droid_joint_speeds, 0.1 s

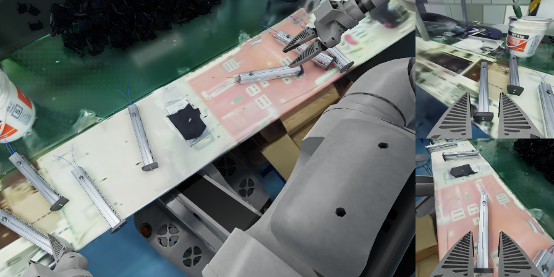R joints -153 -57 63 -87 34 11 71, 86 -533 94, 39 49 -78, 78 -62 1, 56. L joints 122 2 -27 -155 -28 48 6, 232 396 95, 81 19 -56, 23 -97 1, 63. Base. Camera -76 102 834, 23 -28 -93, -76 -65 0

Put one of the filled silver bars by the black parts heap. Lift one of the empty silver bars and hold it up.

[-0.26, -0.25, -0.02, 0.29, 0.27, 0.31, -0.04, 0.53, -0.01, 0.02, -0.03, 0.04, 0.00, 0.00, 0.00, 0.46, 0.000, 0.000, 0.00]
